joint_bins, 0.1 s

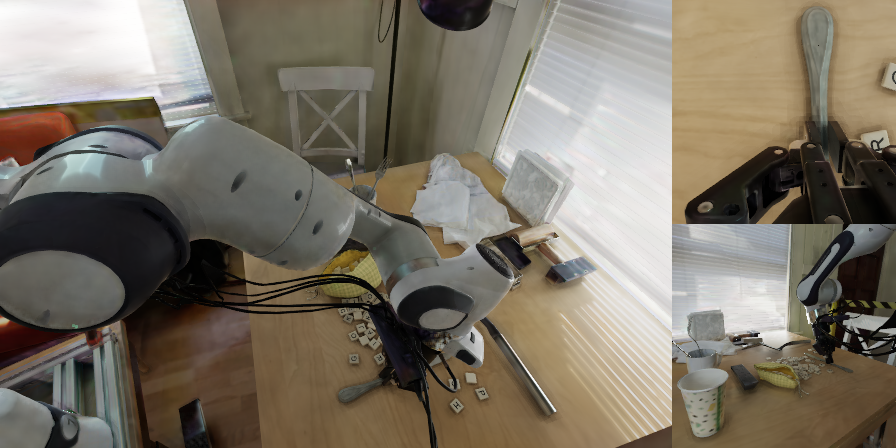R joints -6 48 -12 -89 7 111 -8, 556 -163 15, -41 8 -91, 19 98 0, 13. Camera 356 -335 705, 35 62 -71, 86 -51 -3

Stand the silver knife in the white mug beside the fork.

128 128 128 127 128 129 128 0
